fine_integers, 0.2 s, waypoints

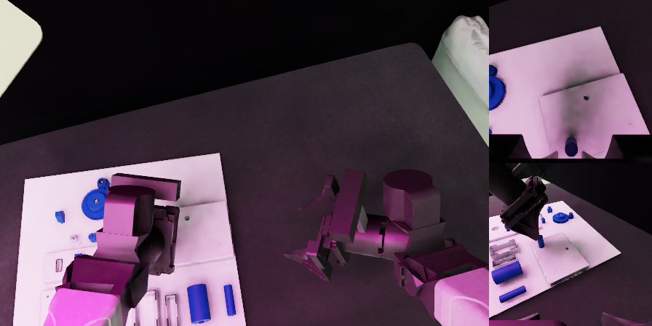R 335 -159 108, 56 72 -42, 79 -61 0, 73. L 391 63 68, 51 -25 -82, -43 -90 0, 28. Camera 158 -2 769, 44 -15 -89, -32 -95 1
33496,-15867,10796,-20680,-10207,-13321,7335,39085,6349,6760,28053,-6400,8798,2803

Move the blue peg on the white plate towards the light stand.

33493,-15876,10795,-20695,-10192,-13321,7400,39519,6125,5964,27901,-6469,8921,2828
